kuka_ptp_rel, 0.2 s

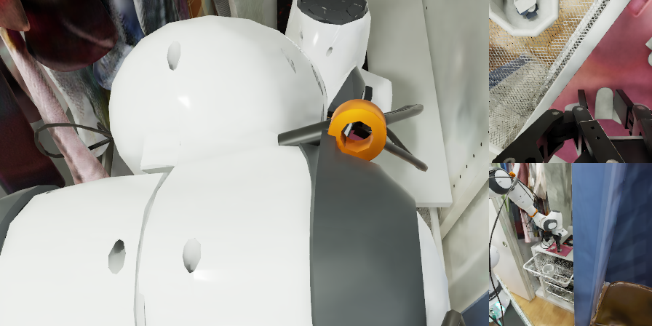R joints 37 32 -25 -119 23 145 34, 557 120 24, -3 0 -100, 62 79 -2, 34. Camera 149 61 869, 41 15 -90, 31 -95 -2

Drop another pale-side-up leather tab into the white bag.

PTP_REL {A1 -0.26, A2 -0.13, A3 0.15, A4 -0.01, A5 0.30, A6 -0.26, A7 -0.26}
GRIP(34.1)
